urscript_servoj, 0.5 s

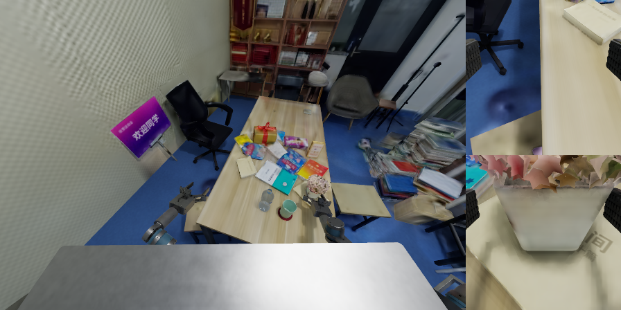R joints 104 -60 -125 -62 -52 27 103, 539 -534 72, 87 -26 -42, -28 -96 -1, 92. L joints -65 -93 122 -108 31 26 -18, 509 176 211, 83 -32 -46, -36 -93 0, 92. Torso joints 186. Base. Camera 51 0 947, 69 -1 -72, -1 -100 0
servoj([1.8183, -1.0486, -2.1793, -1.0806, -0.9040, 0.4646, 1.7916]) # right
rq_move(4) # right
servoj([-1.1375, -1.6165, 2.1217, -1.8767, 0.5436, 0.4471, -0.3193]) # left
rq_move(4) # left
set_torso([0.186])
set_base([0.000, 0.000, 0.0000])

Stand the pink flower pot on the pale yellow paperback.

servoj([1.6581, -0.9544, -2.1250, -1.3919, -0.7428, 0.5859, 1.6187]) # right
rq_move(1) # right
rq_move(0) # left
set_base([0.000, 0.000, 0.0027])
